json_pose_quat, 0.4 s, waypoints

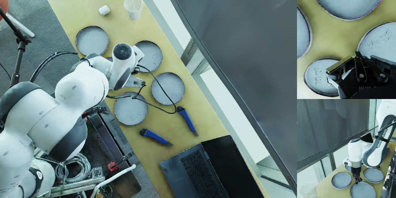R 551 245 25, -3 2 -100, -86 51 3, 3. Camera 500 -61 1185, 7 12 -99, 87 -49 0
{"arm": {"position": [0.551, 0.245, 0.025], "rotation": [0.007, 0.492, -0.870, -0.014], "gripper": 0.003}}

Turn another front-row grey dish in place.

{"arm": {"position": [0.549, 0.241, 0.022], "rotation": [0.001, 0.480, -0.878, -0.001], "gripper": 0.000}}
